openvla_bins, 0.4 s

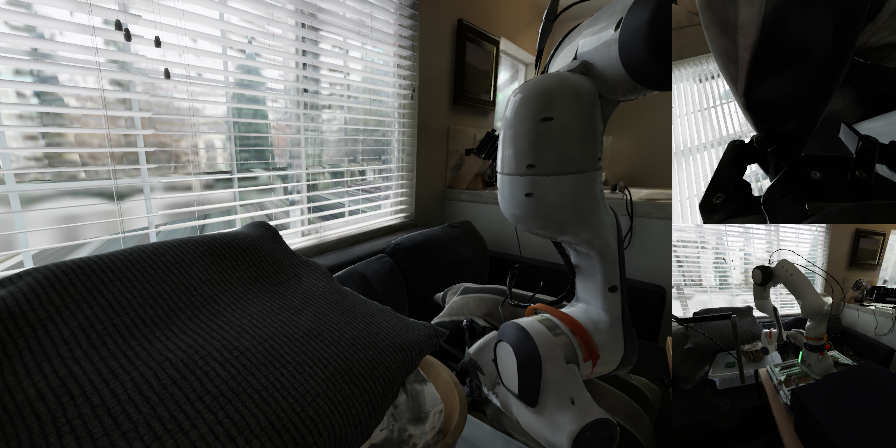R 269 270 737, -14 1 99, -21 98 -4, 87. Camera 376, -2 -98 -20

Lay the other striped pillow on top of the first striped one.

128 127 118 128 128 128 254
